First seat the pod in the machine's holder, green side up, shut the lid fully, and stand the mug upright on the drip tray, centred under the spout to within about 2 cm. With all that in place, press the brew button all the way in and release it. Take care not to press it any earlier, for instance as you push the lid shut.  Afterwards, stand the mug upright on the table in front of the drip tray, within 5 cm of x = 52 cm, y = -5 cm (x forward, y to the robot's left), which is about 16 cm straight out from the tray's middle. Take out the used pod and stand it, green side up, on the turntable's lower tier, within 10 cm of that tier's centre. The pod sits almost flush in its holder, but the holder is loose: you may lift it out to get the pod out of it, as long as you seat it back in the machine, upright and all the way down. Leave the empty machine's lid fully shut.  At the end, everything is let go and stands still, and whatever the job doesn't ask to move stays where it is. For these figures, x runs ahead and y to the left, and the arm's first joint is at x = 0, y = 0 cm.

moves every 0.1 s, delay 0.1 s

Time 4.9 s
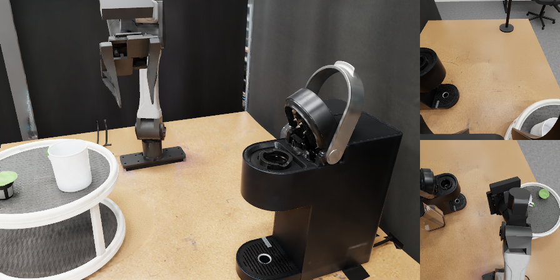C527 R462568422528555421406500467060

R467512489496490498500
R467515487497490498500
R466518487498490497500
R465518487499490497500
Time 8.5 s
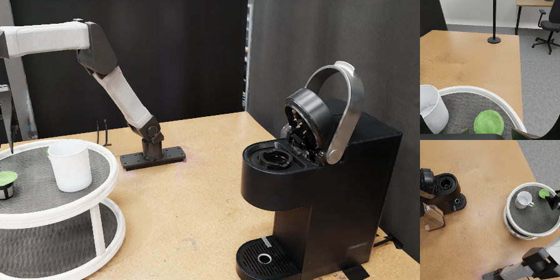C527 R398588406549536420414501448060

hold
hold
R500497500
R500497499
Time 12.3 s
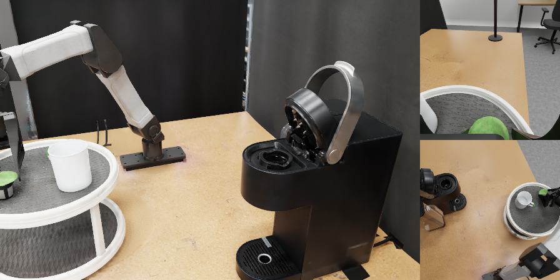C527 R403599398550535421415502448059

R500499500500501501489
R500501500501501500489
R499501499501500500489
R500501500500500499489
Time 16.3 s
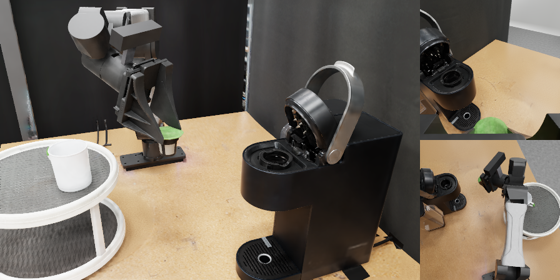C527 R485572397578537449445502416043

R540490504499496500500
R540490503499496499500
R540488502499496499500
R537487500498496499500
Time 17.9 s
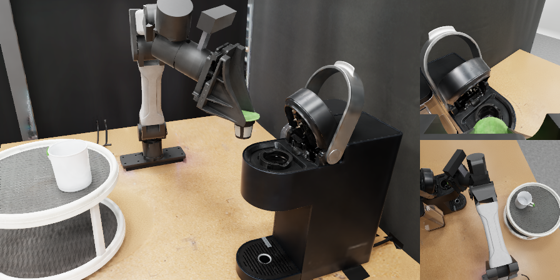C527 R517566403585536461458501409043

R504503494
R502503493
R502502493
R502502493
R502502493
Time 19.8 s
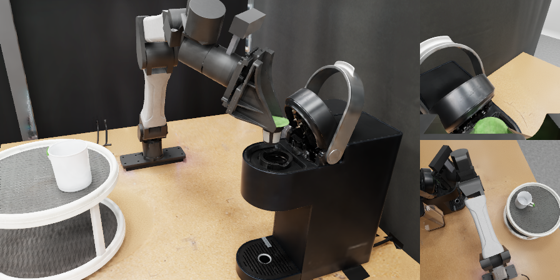C527 R530567398585536462459501409043

R503516498
R500520498
R500520500
R500513502
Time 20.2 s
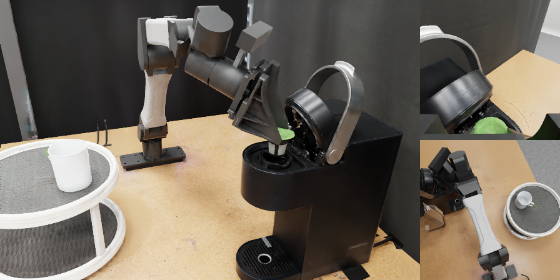C527 R531575396584538462458503409043

R500508503
R499503505497499499500
R498498506496499499500
R498492507496499499500
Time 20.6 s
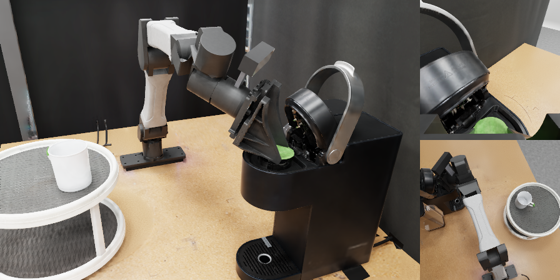C527 R532581396584539463458504409043

R498493507496499499500
R498496507497499499500
R498499507
R498501507
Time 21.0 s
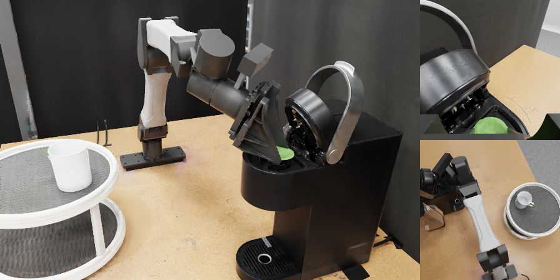C527 R532581396585538462458502409043

R498501506
R498501506
R498501506
R498501506
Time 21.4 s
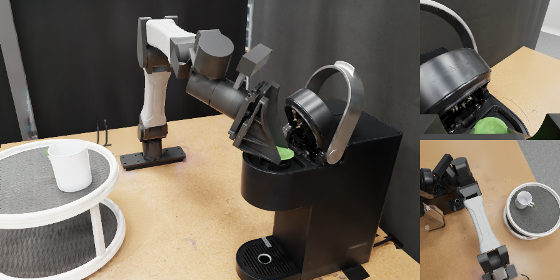C527 R532581396585537462458501409043

R498501506
R498501506
R498501506
R498501506
R498501505
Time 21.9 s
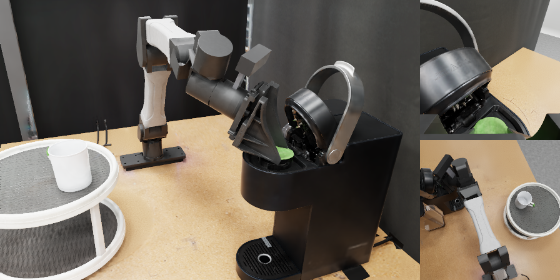C527 R532581396585536461458501409043

R499500505
R499500504
R499500504
R499500503
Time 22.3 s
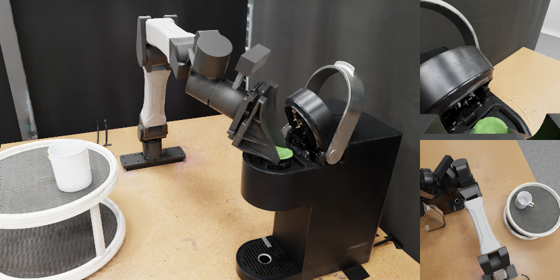C527 R532581396585536462459500409043

R500500503
R500500503
R500500502
hold
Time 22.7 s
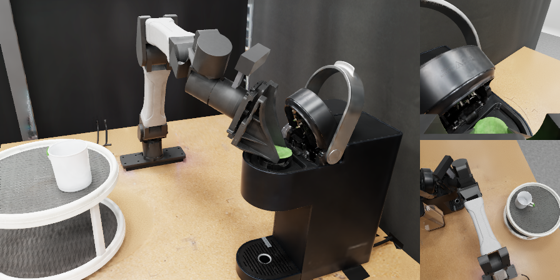C527 R531581397585537462459501409043

hold
hold
R501500499500500500514
R500500499500500500513
R500500499500500500509
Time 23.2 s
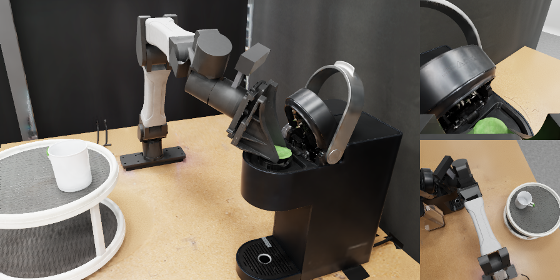C527 R531581398585537463460501408053

R499500497
R499500497
R500500497
R499500497
R499500497
R500500497
R497490498
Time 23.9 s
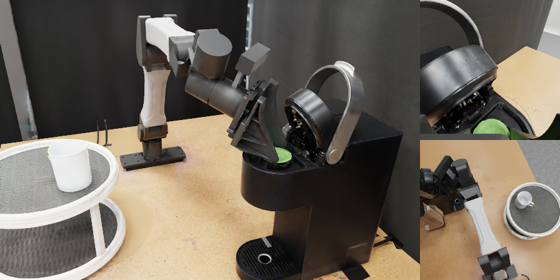C527 R531581398585537463460501408056

R494480499498501500500
R486477503
R480483506
R478491508
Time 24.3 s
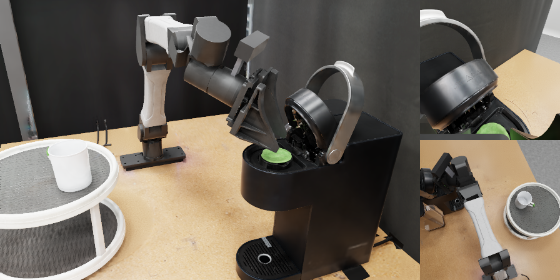C527 R530576399585537463459501409056

R478489510
R482488512499498499500
R485490513
R487493511
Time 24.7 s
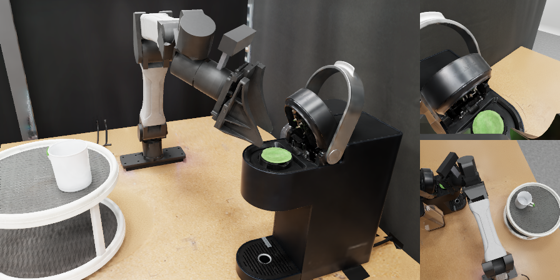C527 R524574400584538461457502410056

R489495510
R490496509
R490495509
R490494508
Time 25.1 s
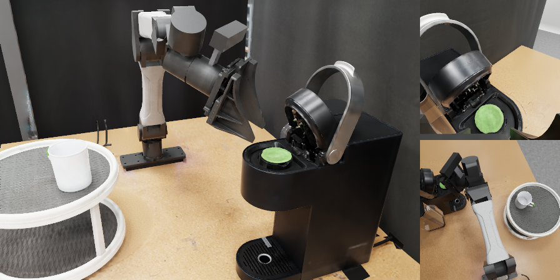C527 R521573402584538462458503409056

R491493508
R494494506
R496496505
R497497504
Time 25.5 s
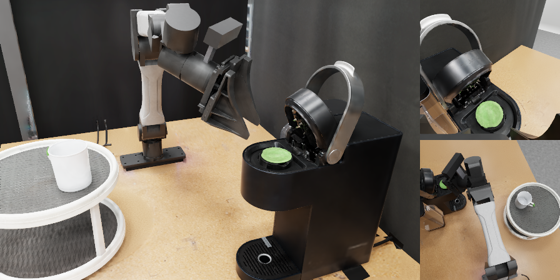C527 R519572403584538462458503409056

R497497504
R497497504
R497496503
R498495502
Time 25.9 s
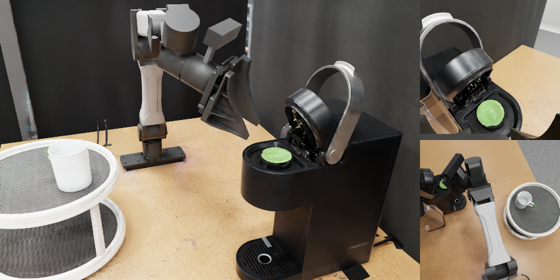C527 R519572403585538463459503409056

R499495501
R501497500
hold
R501500498
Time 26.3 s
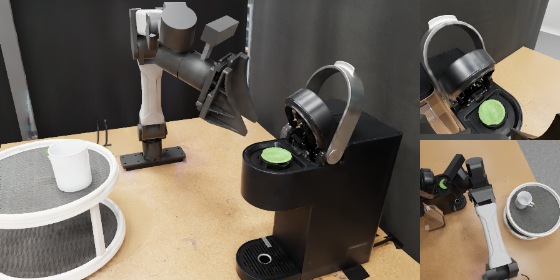C527 R518571404585537463460502409056

R501500498
hold
hold
hold
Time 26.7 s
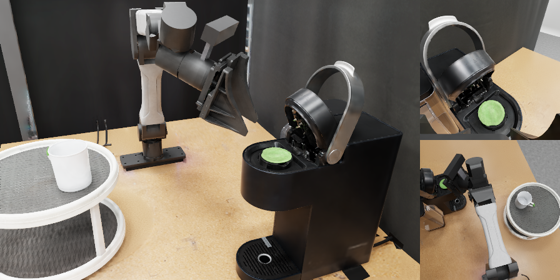C527 R518571404585536463460501408056

hold
hold
R511493507499506498518
R521485514498511496518
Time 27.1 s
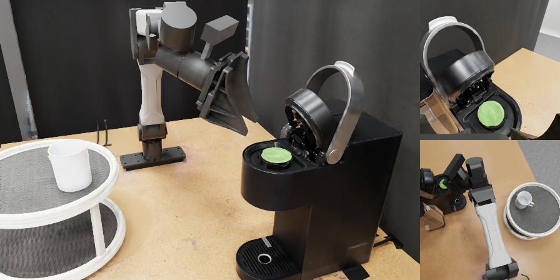C527 R518571404585536462459501409060

R533473522497518494509
R542459525493523492500
R543453522491527490500
R539456518492531489500
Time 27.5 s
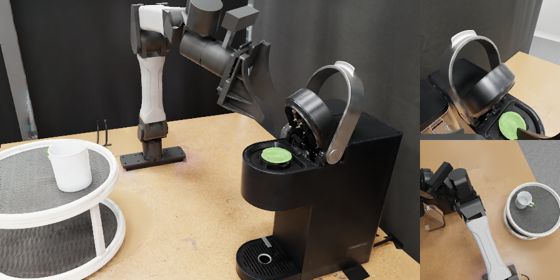C527 R530565414582532453450500413074

R532465509494532490500
R526474504496531492500
R518481499497529493500
R518478498496529493500
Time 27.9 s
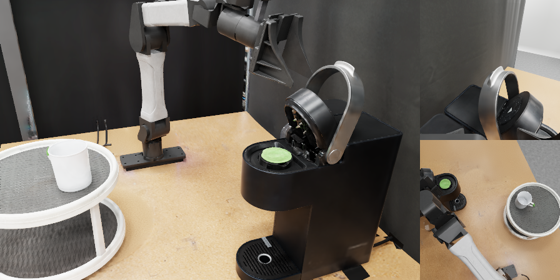C527 R544555423573521435433498425074

R523475497494528493500
R523480496495525494500
R518493479498519496500
R510503461500514498500
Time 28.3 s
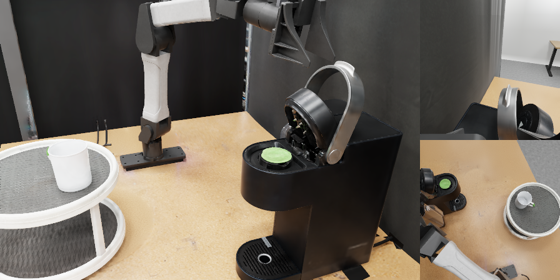C527 R554547427560512421421498439074

R506508448501511499500
R506511446501507500500
R493508456502504501500
R481504465503502501500
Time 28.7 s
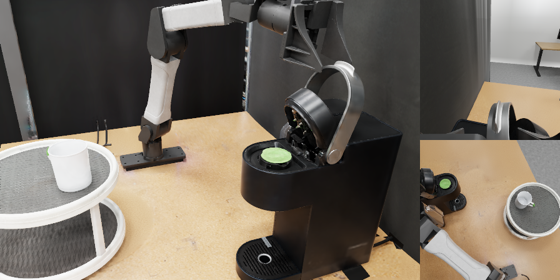C527 R556547413552511415415498448074

R475498477
R470492483503499501500
R467494486504498502500
R463494488504499503500
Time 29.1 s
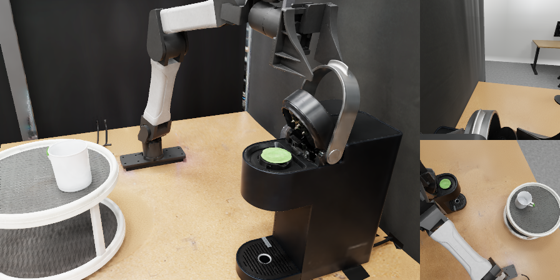C527 R548547404551512415414500449074

R458498488505500504500
R456502490505499504500
R461504492504499503500
R462509493504498503500
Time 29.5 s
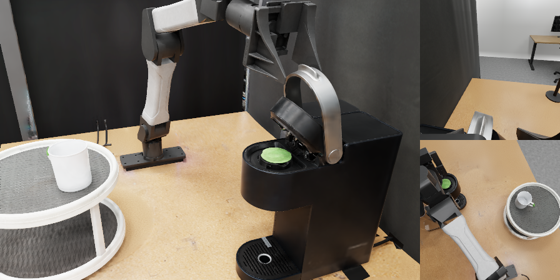C527 R535546397549516414413500450074

R464517494505498504500
R469521494505497504500
R471526493505497503500
R473529493505497503500
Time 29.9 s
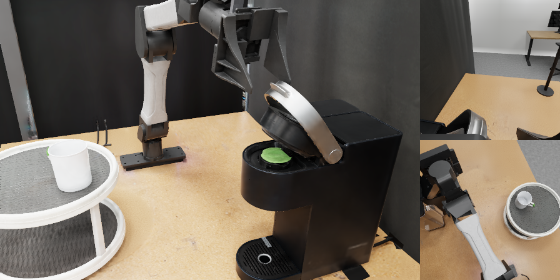C527 R522550394548520415413500451074

R476526494503497502500
R479525494502497501500
R484523495
R487519496499497500500
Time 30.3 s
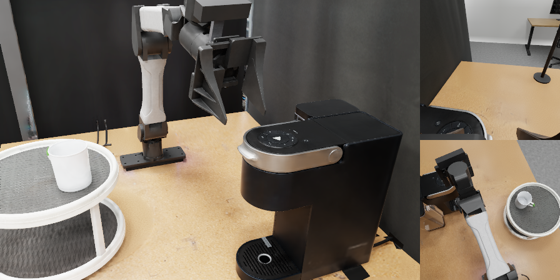C527 R512564391548529417413501450074

R493509497
R495505497498498500500
R497503498497499500500
R496505498
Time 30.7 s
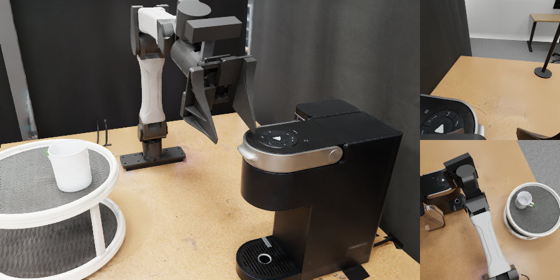C527 R510569390549530418414501449074

R495505499
R495504498
R495502498499500500500
R496501499
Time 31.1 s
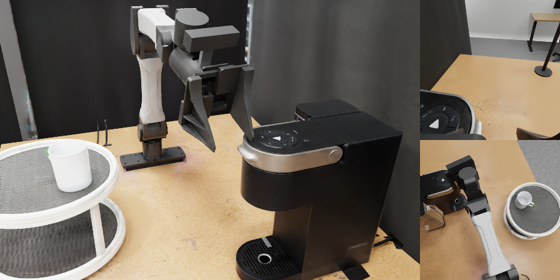C527 R509573390549530418414500449074

R496503499
R496506499
R495508499
R495508499
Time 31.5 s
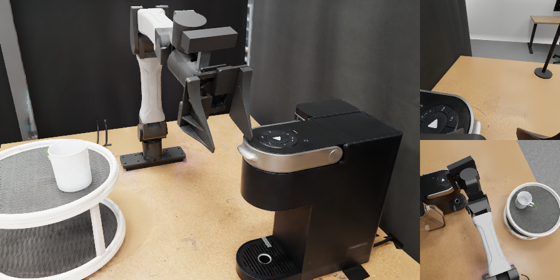C527 R509573389550528418414500448074

R496508499
R496508500
R495508500502501502500
R495508500502501502500
R496508500503501502500
R495508499503501502500
R496508500503501501500
R496507500503501501500
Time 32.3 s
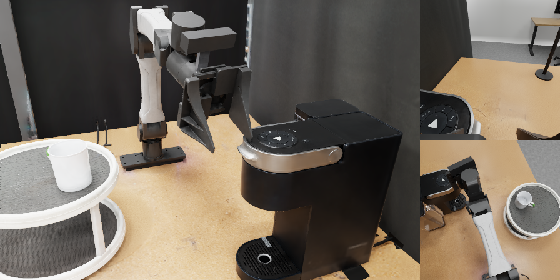C527 R509573389551527418415500447074

R497507500503501501500
R497507500503501501500
R497507500
R497507500
R497507500
R498507500
R498507500
R497498499501501501500
R497490498499501500500
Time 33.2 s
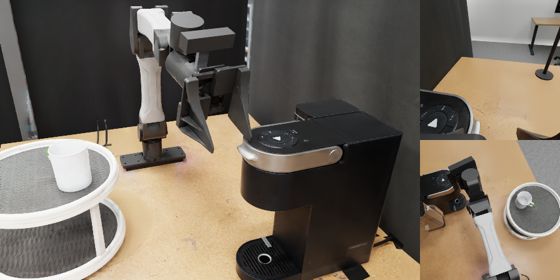C527 R508573389551527418415501448074

R497481497496501500500
R498472496493500498500
R488472501491499498500
R477471506489499496500
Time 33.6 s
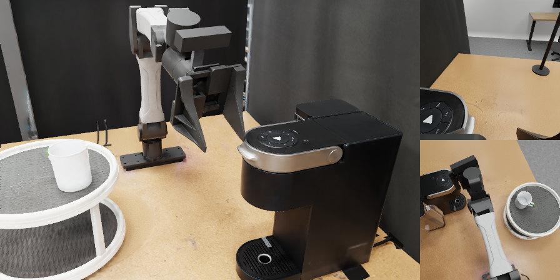C527 R505573389548531418414500450074

R475471510488498496500
R476469516486496495500
R480467517484494495500
R479470517483493495500
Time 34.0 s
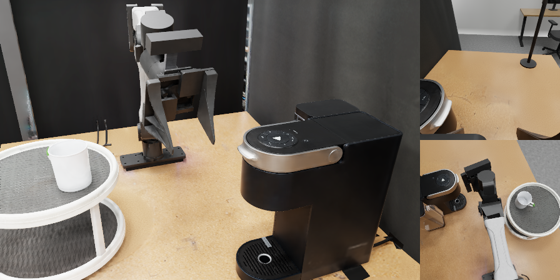C527 R491575392543532416411501455074

R490468510483493495500
R490469509483492496500
R488469510482492496500
R481472514482492497500
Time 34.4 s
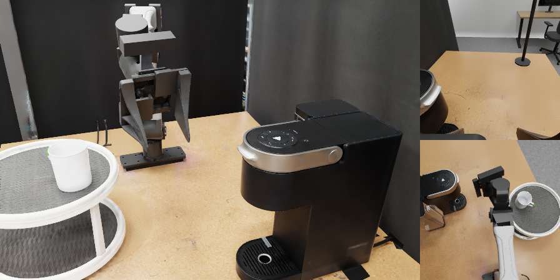C527 R481577396543530415411502455074

R487469510483493497500
R488468510482492498500
R487469511481491499500
R480473515482492499500
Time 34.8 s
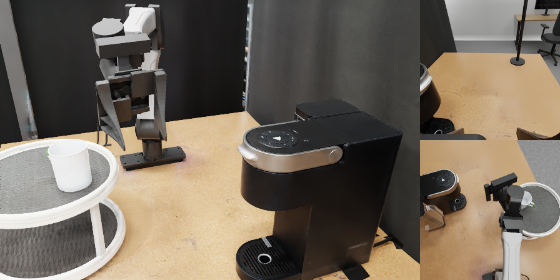C527 R470578400543526414410503456074

R487472510483493500500
R489470509482492500500
R488471511482491501500
R479474514483491501500
